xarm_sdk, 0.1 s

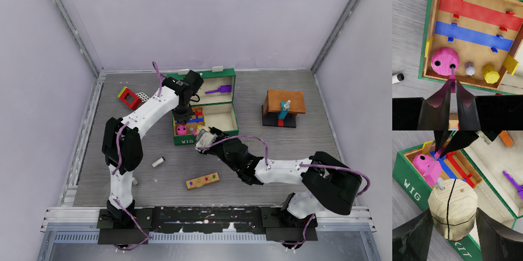R 285 -4 153, 75 64 -19, 62 -57 54, 51. L 354 88 139, 31 11 -94, 35 -94 1, 6. Camera -159 17 955, 50 2 -87, 0 -100 -2
right.set_servo_cartesian([284.9, -3.8, 153.1, 109.5, -55.1, 114.1])
right.set_gripper_position(503)
left.set_servo_cartesian([353.9, 88.4, 138.6, 179.6, -19.5, 20.3])
left.set_gripper_position(61)

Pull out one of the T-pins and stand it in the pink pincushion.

right.set_gripper_position(104)
left.set_servo_cartesian([353.0, 87.5, 135.0, 179.4, -18.9, 20.4])
left.set_gripper_position(0)
